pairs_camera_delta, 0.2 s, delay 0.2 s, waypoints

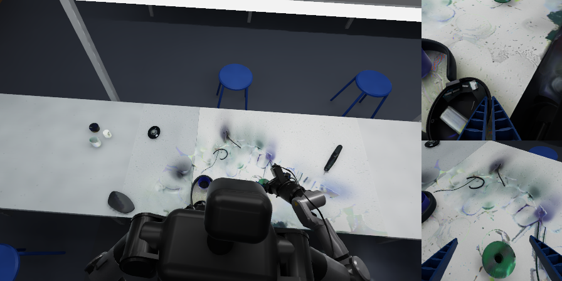R 271 182 1223, -40 -23 89, 85 -45 27, 100. L -24 368 1254, 64 -3 77, 54 73 -42, 6. Camera 1309, 2 -49 -87

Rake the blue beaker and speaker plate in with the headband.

R: position x=-1 y=+1 z=+0 rotation rx=+0.0 ry=-0.1 rz=+0.0 grip=+1 | L: position x=+1 y=-37 z=-25 rotation rx=+0.2 ry=+0.1 rz=-0.3 grip=-6
